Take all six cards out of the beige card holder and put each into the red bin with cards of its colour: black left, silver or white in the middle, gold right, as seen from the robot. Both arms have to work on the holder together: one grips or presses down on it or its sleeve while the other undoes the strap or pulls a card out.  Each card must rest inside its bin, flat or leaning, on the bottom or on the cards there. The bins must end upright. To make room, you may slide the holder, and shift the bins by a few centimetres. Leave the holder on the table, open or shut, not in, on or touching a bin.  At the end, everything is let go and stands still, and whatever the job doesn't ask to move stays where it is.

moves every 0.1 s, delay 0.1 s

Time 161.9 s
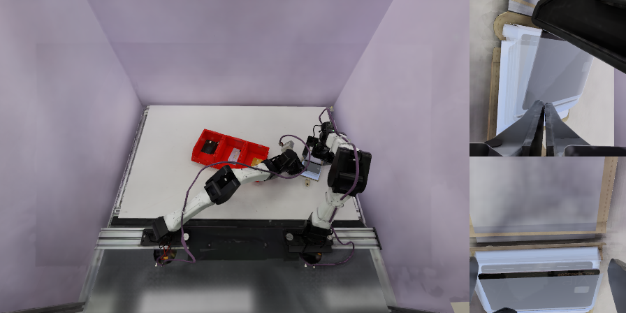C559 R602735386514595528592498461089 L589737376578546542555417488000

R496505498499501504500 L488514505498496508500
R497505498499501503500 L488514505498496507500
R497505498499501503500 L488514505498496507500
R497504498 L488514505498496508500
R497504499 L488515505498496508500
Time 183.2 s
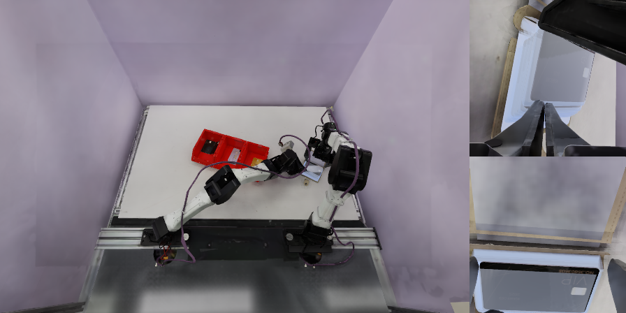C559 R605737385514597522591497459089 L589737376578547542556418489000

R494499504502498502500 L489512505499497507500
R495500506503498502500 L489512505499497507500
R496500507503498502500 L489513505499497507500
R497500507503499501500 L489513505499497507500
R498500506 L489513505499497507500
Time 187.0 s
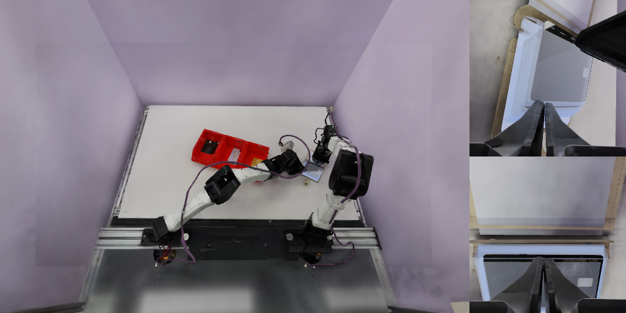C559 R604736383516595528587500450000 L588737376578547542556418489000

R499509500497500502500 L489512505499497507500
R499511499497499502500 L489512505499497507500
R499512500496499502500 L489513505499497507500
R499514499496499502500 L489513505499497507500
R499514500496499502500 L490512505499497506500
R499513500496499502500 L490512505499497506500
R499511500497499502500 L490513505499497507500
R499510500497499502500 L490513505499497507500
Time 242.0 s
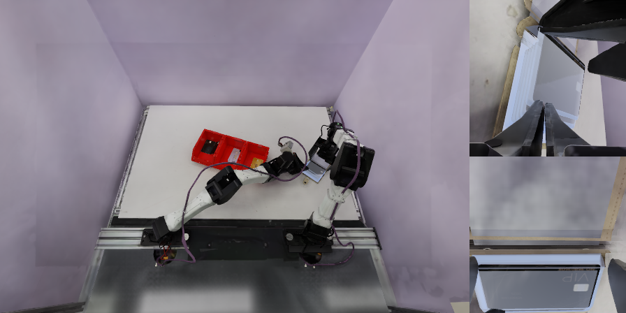C559 R609738383513598512578497438089 L591737378582534545546413483000

R502494495500503501500 L487547492493500513500
R502494495500503502500 L487547492494499513500
R502494495500503501500 L487547492494499513500
R502494495 L487547492494500513500
R501494495 L487547492494499513500
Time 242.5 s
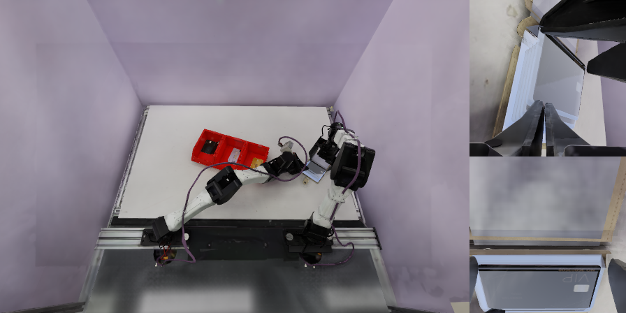C559 R609738383512599512577498437089 L591737378582534545546413483000

R501494496 L487547492494499513500
R501494496 L487547492494500513500
R501494496 L487547493494499513500
R501494496 L487547492494499513500
R501494496 L487547492494499513500
R500494497 L487547492494500513500
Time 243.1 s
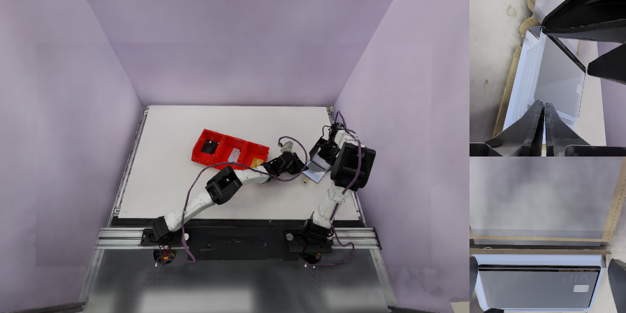C559 R610738382512599512576498435089 L591737378582534545545412484000

R499495499 L487547492494500513500
R498496502 L487547492494500513500
R497497503 L487547492494500513500
R497498504 L487547492494500513500
R496499510504499501500 L487547492494500513500
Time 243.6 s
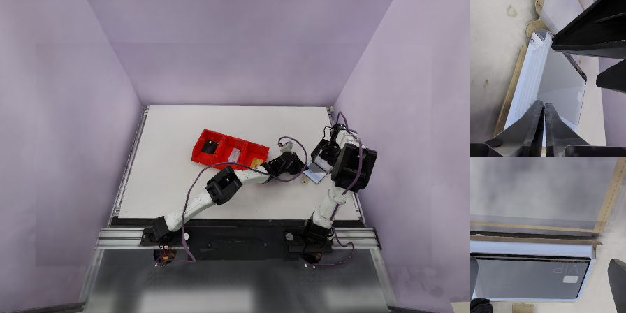C559 R611737378513599507575494434089 L591737378582534546545412484000

R497500514506499502500 L487547492494500513500
R497500514506499502500 L487547493494500513500
R498500514506499502500 L487547492494500513500
R498500513506499501500 L487547492494500513500
R499500511505500501500 L487547492494500513500
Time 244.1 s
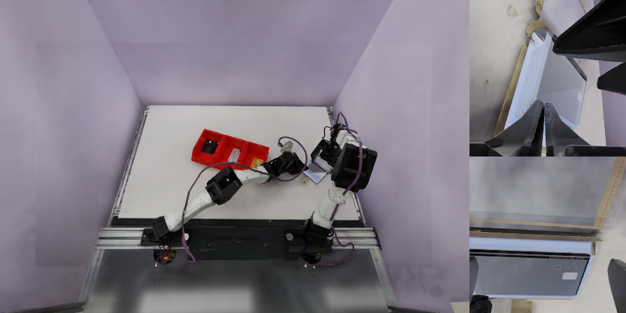C559 R611737378512599508576496435089 L591737378582534546545412484000

R499500507 L487547492494500513500
R499500503 L487547492494500513500
L487547492494500513500
L487547492494500513500
L487547492494500513500
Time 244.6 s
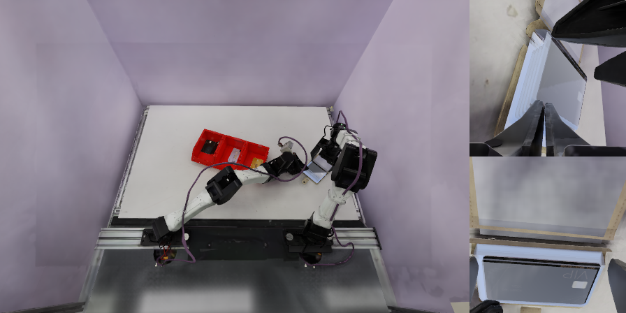C559 R610737381512599512576499435089 L591737378582534546545412484000

L487547492494500513500
R501495497500503501492 L487547492494500513500
R502491496501506502492 L487547493494500513500
R505490492501505501480 L487547492494500513500
R507490489501503500485 L487547492494500513500
R510493484501501500475 L487547492494500513500
R510497482500498500485 L487547492494500513500
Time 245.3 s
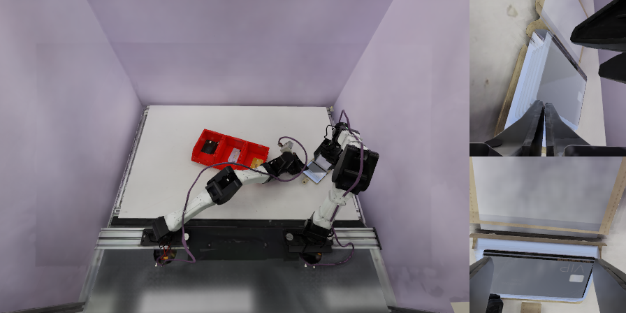C559 R611734380512598514574501433065 L591737378582534546545412484000

R511499483500496499475 L487547492494500513500
R511499487501495498485 L487547492494500513500
R512498488502494498475 L487547492494500513500
R512498488503494498484 L487547492494500513500
R513498488503494498475 L487547492494500513500
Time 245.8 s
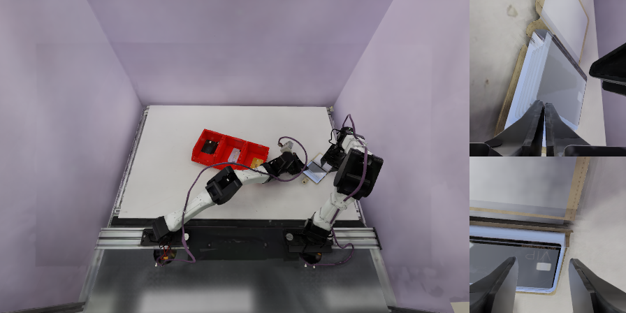C559 R615734374512598514576500435029 L591737378582534546545412484000

R513499489503494498485 L487547492494500513500
R512501492503494498482 L487547492494500513500
R510504493502495498491 L487547492494500513500
R507508496502496499500 L487547492494500513500
R505511499501497499500 L487547492494500513500
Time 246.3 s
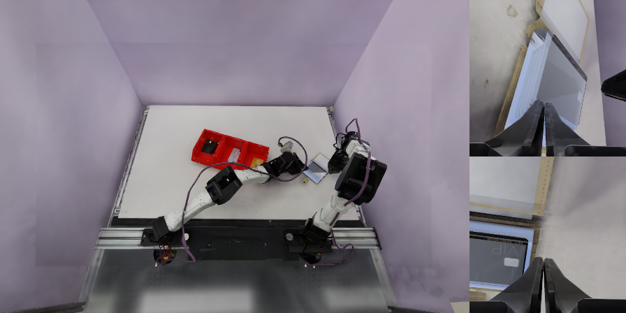C559 R618734369513598517579500439000 L591737378582534546545412484000

R504513502 L487547492494500513500
R504514503 L487547492494500513500
R503517502 L487547492494500513500
R502521500 L487547492494500513500
R502518500 L487547492494500513500
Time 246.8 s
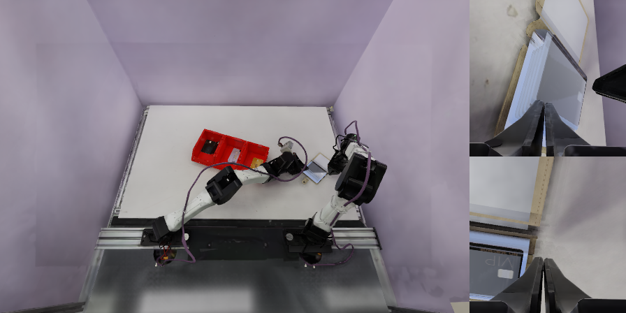C559 R619737369514597520580501440000 L591737378582534546545412484000

R502515500 L487547492494500513500
R503513503499498501500 L487547492494500513500
R503511505498496501500 L487547492494500513500
R503511508498494501500 L487547492494500513500
R504510510498493501500 L487547492494500513500
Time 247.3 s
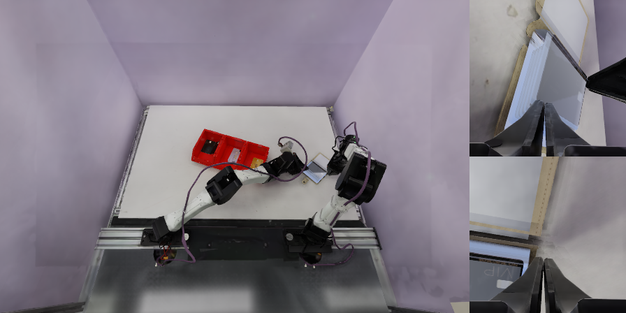C559 R619739370514597520581501441000 L591737378582534546545412484000

R506507514499493500500 L487547492494500513500
R506504517500492500500 L487547492494500513500
R505504518500491500500 L487547492494500513500
R503505518499490501500 L487547492494500513500
R501505518498490501500 L487547492494500513500
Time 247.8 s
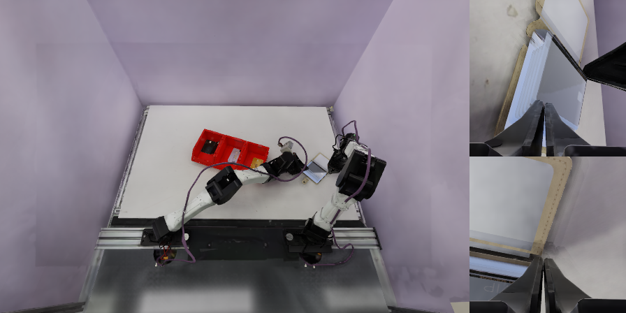C559 R621740373513597521585500447000 L591737378582534546545412484000

R499506518498489501500 L487547492494500513500
R497506516497489501500 L487547492494500513500
R496507514497489502500 L487547492494500513500
R496507512497490502500 L487546492494500513500
R496507511497491502500 L487547492494500513500
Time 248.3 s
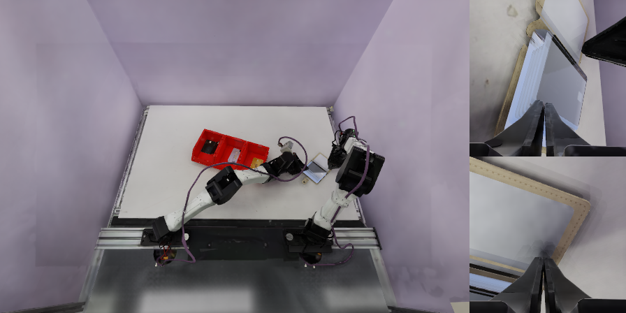C559 R622740380512597523590500456000 L591737378582534546545412484000

R495506511497491502500 L487547492494500513500
R495506512497491502500 L487547492494500513500
R495507509497493502500 L487547492494500513500
R495507505496495502500 L487547492494500513500
R496508501496496502500 L487547492494500513500
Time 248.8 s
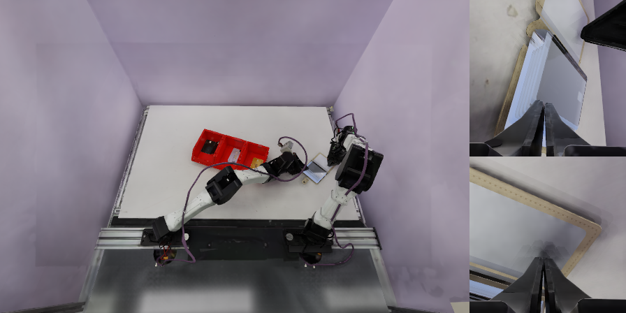C559 R622739383510596525593500463000 L591737378582534546545412484000

R496507501496497501500 L487547492494500513500
R497507501497497501500 L487547492494500513500
R497507501497498501500 L487547492494500513500
R500504499497499501500 L487547492494500513500
R504500496 L487546492494500513500
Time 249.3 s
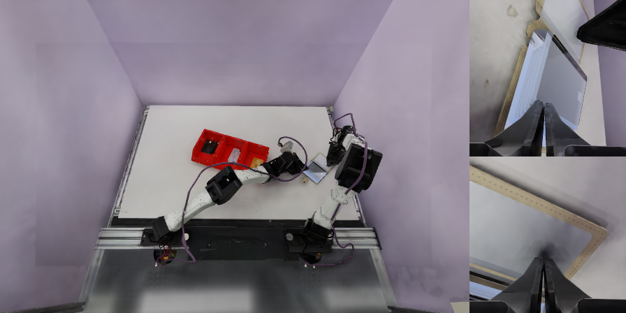C559 R621741384508597523594500465000 L591737378582534546545412484000

R504490496 L487547492494500513500
R503483496 L487547492494500513500
R503477498 L487547492494500513500
R503473498 L487547492494500513500
R503477498 L487547492494500513500
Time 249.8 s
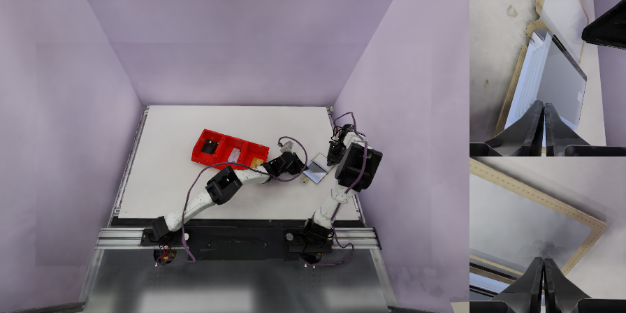C559 R621738383507598520594500466000 L591737378582534546545412484000

R502481497 L487547492494500513500
R502485497 L487547492494500513500
R503486498503502499500 L487547492494500513500
R504486500504502499500 L487547492494500513500
R504486500504502499500 L487547492494500513500
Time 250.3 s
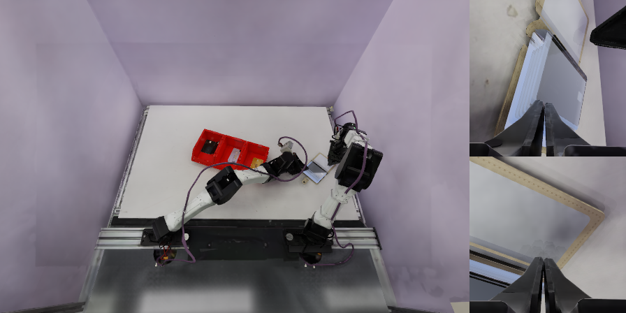C559 R621737383506598518594500466000 L591737378582534546545412484000

R503487500503502499500 L487547492494500513500
R502491500 L487547492494500513500
R501498499 L487547492494500513500
R501502498 L487547492494500513500
R501503499 L487547492494500513500
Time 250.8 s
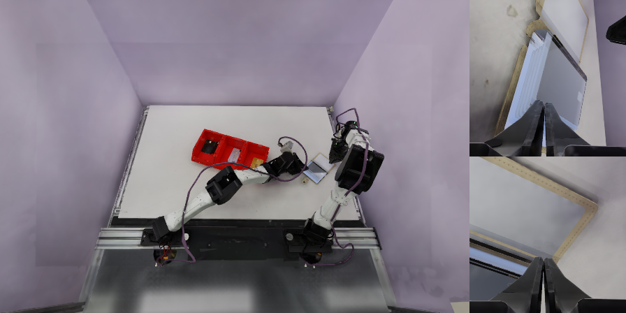C559 R621732383508597522594500466000 L591737378582534546545412484000

R500503500 L487547492494500513500
R500502500 L487547492494500513500
R499503500 L487547492494500513500
R499502500 L487547492494500513500
R500502501 L487547492494500513500
R500502500 L487547492494500513500
R500502500 L487547492494500513500
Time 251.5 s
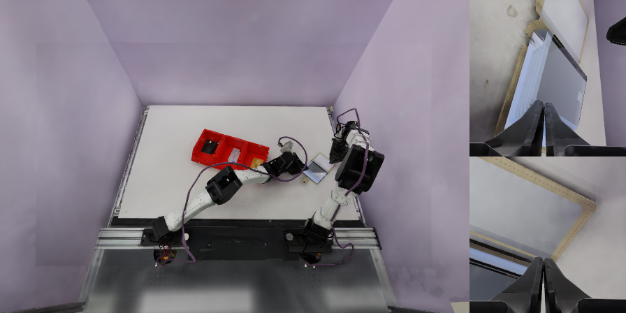C559 R621732383508597521594500465000 L591737378582534546545412484000

R500502500 L487547492494500513500
R500502501 L487547492494500513500
R500502500 L487547492494500513500
R500502500 L487547492494500513500
R500502500 L487547492494500513500
R500502500 L487547492494500513500
R500502500 L487547492494500513500
L487547492494500513500
L487547492494500513500
L487547492494500513500
L487547492494500513500
L487547492494500513500
R498501491501502500500 L487547492494500513500
R497503482501505500500 L487547492494500513500
R495504473500507500500 L487547492494500513500
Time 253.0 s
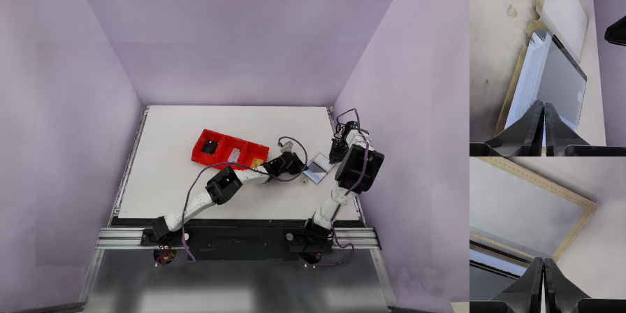C559 R621734382507598521593500464000 L591737378582534546545412484000

R495500469501509499500 L487547492494500513500
R497494474504510497500 L487547492494500513500
R498493477506510496500 L487547492494500513500
R500498484505507496500 L487547492494500513500
R502503490504505497500 L487547492494500513500
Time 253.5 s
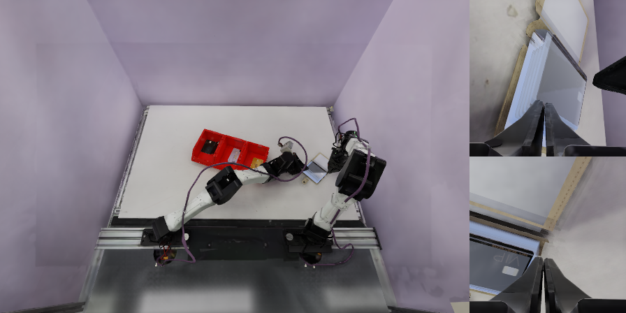C559 R618736371507598517589502455000 L591737378582534546545412484000

R504508498504503497500 L487547492494500513500
R504510499503502497500 L487547492494500513500
R503512499503501497500 L487547492494500513500
R503513499502501497500 L487547492494500513500
R501512500 L487547492494500513500
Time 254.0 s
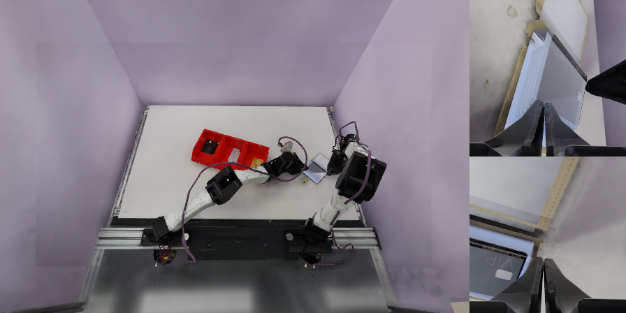C559 R618739370508598520588502453000 L591737378582534546545412484000

R499509502 L487547492494500513500
R498507503 L487547492494500513500
R497507502 L487547492494500513500
R496506504 L487547492494500513500
R495504506 L487547492494500513500
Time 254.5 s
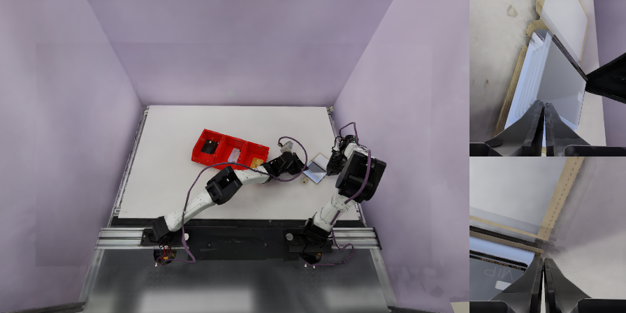C559 R618740370509598520587502451000 L591737378582534546545412484000

R496503506 L487547492494500513500
R496502506 L487547492494500513500
R497501506 L487547492494500513500
R497501506 L487547492494500513500
R496501506 L487547492494500513500
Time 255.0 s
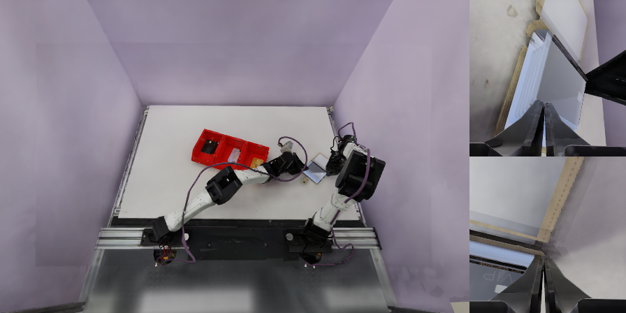C559 R618741370510598519587500451000 L591737378582534546545412484000

R497501506 L487547492494500513500
R497501507502498499500 L487547492494500513500
R498501509502497500500 L487547492494500513500
R498501511502497501500 L487547492494500513500
R499500512502496501500 L487547492494500513500
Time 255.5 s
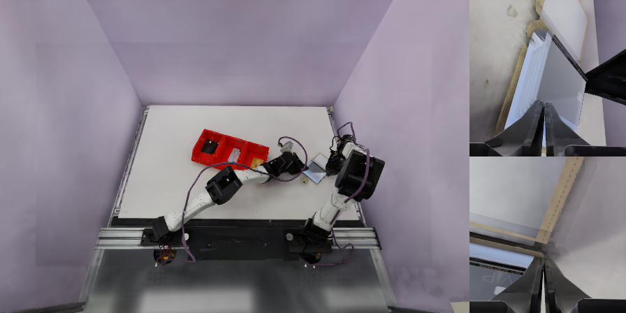C559 R618741370512598518587498451000 L591737378582534546545412484000

R498499512503496501500 L487547492494500513500
R498499513503495501500 L487547492494500513500
R499498515504495501500 L487547492494500513500
R499498516504495501500 L487547492494500513500
R499498516505495501500 L487547492494500513500
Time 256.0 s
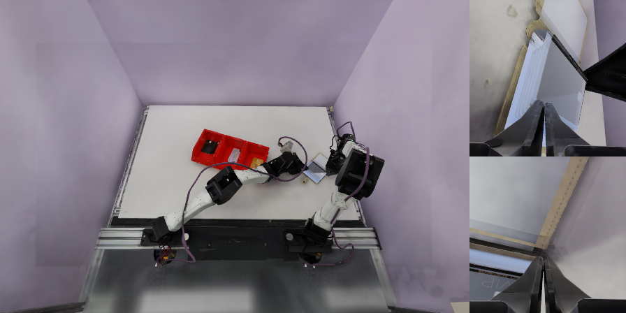C559 R619742371512598516588497452000 L591737378582534546545412484000

R499498516505496501500 L487547492494500513500
R499498516505496501500 L487547492494500513500
R499498516506496501500 L487547492494500513500
R499498515506497501500 L487547492494500513500
R499498515506497501500 L487547492494500513500
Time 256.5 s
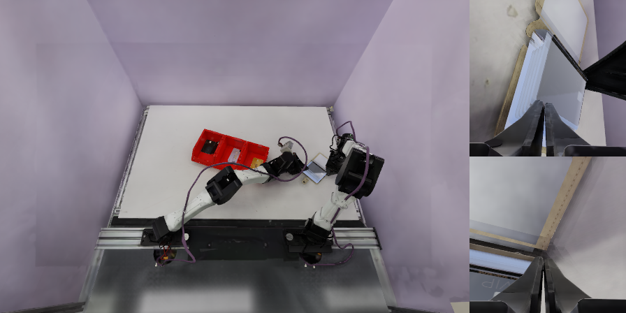C559 R619742371511598515588497453000 L591737378582534546545412484000

R499498515506497501500 L487547492494500513500
R499498515506497501500 L487547492494500513500
R499497515506497501500 L487547492494500513500
R499496515506497501500 L487547492494500513500
R498495514506498501500 L487547492494500513500
R498495512505498501500 L487547492494500513500
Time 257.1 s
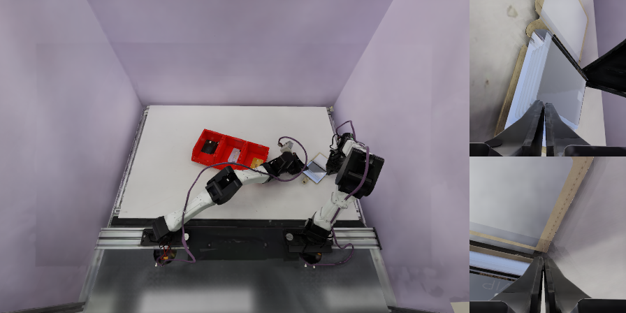C559 R619741372512598516589497455000 L591737378582534546545412484000

R496495507503499502500 L487547492494500513500
R495494505503499502500 L487547492493500513500
R495495504502499502500 L487547491493500513500
R494496502 L487547491494500513500
R494496502 L487547491494500513500
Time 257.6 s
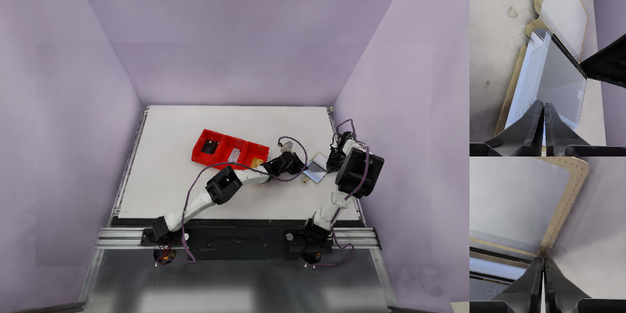C559 R620741374512597519589498455000 L591737378582534546545412484000

R494496502 L487547491494500513500
R494496503501499502500 L487547492494500513500
R495496505501498502500 L487547492493500513500
R495496506501498502500 L487547491493500513500
R496497506501498502500 L488547491493500513500
R496500504500498503500 L488547490494500513500
R501502498 L488547490494501513500
R509505490495501498500 L488547490494501513500
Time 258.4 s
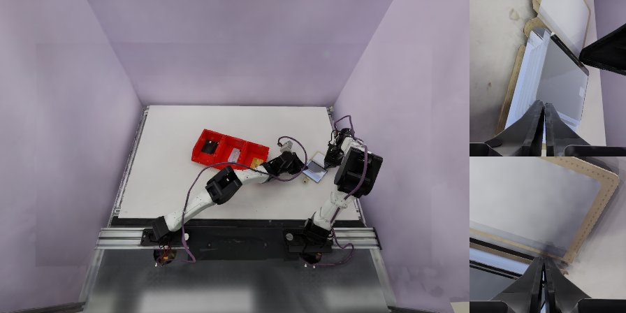C559 R616738380507596526591504460000 L591737379582534546545412484000

R512506486493502497500 L488547490494501513500
R512506484493503496500 L488547490494501513500
R512506484493503496500 L488547490494501513500
R512506483493503496500 L488547490494501513500
R511505484493502497500 L488547490494501513500
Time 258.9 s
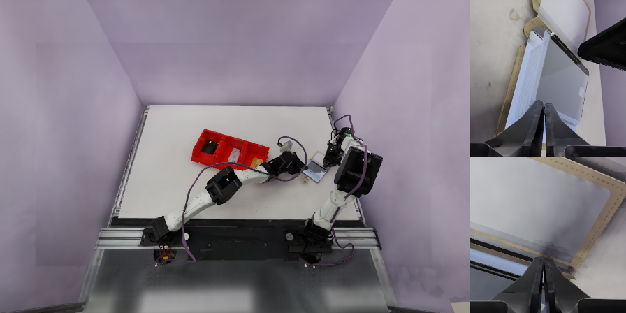C559 R616738381506596527592505460000 L591737379582534546545412484000

R510505485494502497500 L488547490494501513500
R507504487495502498500 L488547490494501513500
R505502491496501499500 L488547490494501513500
R501501494 L488547490494501513500
R499501496 L488547490493501513500
